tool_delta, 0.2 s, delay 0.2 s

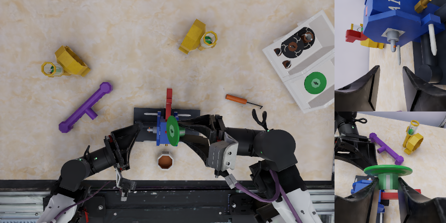R 45 548 -108, -99 9 7, 5 -20 98, 28. L -70 687 -135, 91 19 36, -2 90 -43, 36. Camera 783, 3 99 -11, 100 -3 0

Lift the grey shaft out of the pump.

R500500500500500500472 L500501502500500499499
